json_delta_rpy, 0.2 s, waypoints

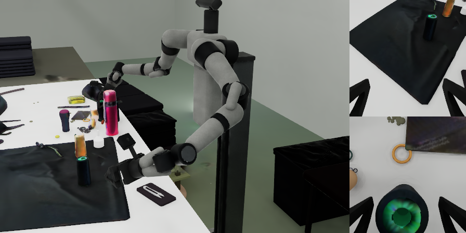R 394 -678 100, 47 -17 -87, -34 -94 0, 79. L 518 393 219, 45 -78 -43, -87 -50 0, 89. Base. Camera 734 1530 824, -32 -88 -34, -94 34 0

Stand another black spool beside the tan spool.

{"right": {"position": {"x": 0.9, "y": 0.3, "z": -2.2}, "rotation": {"roll": 0.0, "pitch": -0.1, "yaw": 0.0}, "grip": 0.89}, "left": {"position": {"x": 0.0, "y": 0.0, "z": 0.1}, "rotation": {"roll": -0.1, "pitch": 0.0, "yaw": 0.1}, "grip": 1.00}}
